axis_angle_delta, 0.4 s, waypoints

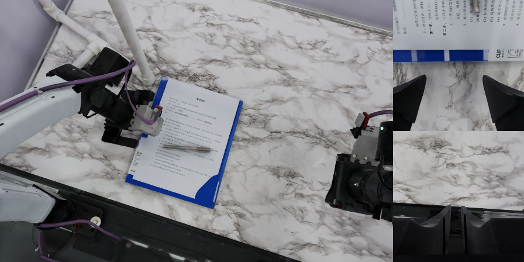R 218 -285 161, 16 1 -99, 12 -99 1, 18. L 264 202 37, -1 -48 -88, -100 -1 2, 90. Camera 129 -11 748, 23 7 -97, 29 -96 0

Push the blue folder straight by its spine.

right position: 0.0 0.0 0.0; rotation: 0.24 0.52 -0.82 0.6; gripper: 1.8
left position: 0.2 -0.2 0.2; rotation: -0.80 -0.07 0.59 0.3; gripper: 9.1
